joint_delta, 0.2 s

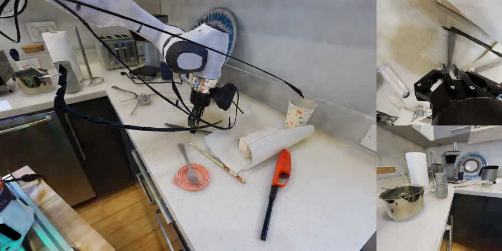R joints -20 26 -13 -100 16 117 -143, 551 -299 14, -4 17 -98, -97 -22 0, 28. Camera 71 -605 410, 68 47 -56, 56 -83 -2

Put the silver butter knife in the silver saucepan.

R500500500500500500500497
